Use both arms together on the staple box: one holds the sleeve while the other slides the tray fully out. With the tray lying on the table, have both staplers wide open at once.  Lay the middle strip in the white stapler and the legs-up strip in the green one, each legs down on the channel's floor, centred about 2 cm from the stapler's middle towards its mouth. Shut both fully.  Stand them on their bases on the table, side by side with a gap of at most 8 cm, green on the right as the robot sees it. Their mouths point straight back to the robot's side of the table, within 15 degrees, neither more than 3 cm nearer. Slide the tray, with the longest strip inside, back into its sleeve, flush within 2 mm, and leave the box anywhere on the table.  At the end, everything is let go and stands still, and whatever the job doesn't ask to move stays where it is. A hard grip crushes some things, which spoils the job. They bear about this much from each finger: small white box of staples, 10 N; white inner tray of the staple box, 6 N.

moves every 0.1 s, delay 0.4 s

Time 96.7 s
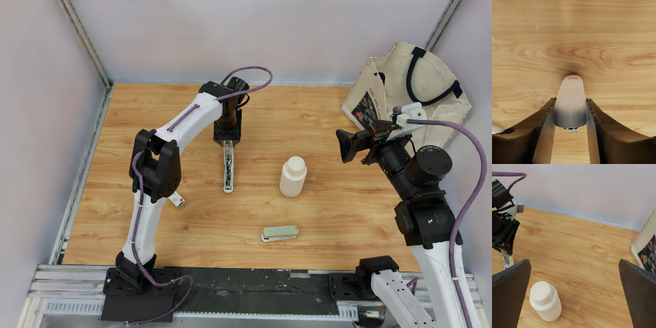C560 R561649359466500594594504534092 L484722395498597523600502497029

L493505481489501501490
L495504486491501500490
L496504488493501499490
L498504492494500499490
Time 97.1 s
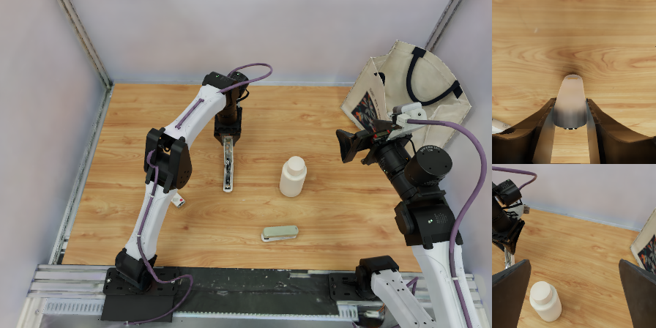C560 R561649359466500594594504534092 L484724396497599513600503497029

L498505494496500499490
L498505496497500500490
L499504498
L499504498
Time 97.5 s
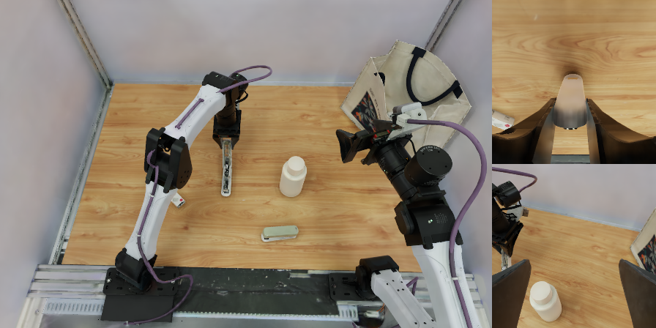C560 R561649359466500594594504534092 L483724393498600508600503496029

L499504498
L499504499
hold
hold
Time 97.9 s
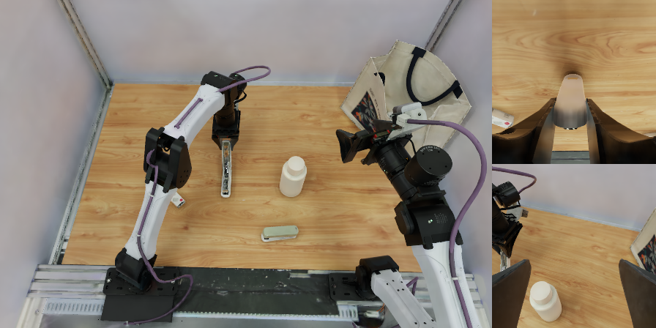C560 R561649359466500594594504534092 L483724393498600506600502496029

hold
L500500501500500500537
L500500501500500500537
L500500501500500500530
